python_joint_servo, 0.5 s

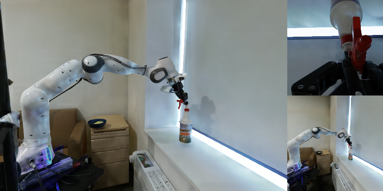R joints -24 50 -38 -62 38 134 -16, 613 -639 360, 37 -37 -85, 74 67 3, 17. Camera -390 -822 528, 88 45 -12, 45 -89 2
arm.servo_j([-0.417, 0.881, -0.662, -1.078, 0.668, 2.338, -0.277])
arm.gripper.move(0.017)

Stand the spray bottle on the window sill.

arm.servo_j([-0.445, 0.931, -0.623, -1.044, 0.701, 2.374, -0.305])
arm.gripper.move(0.057)
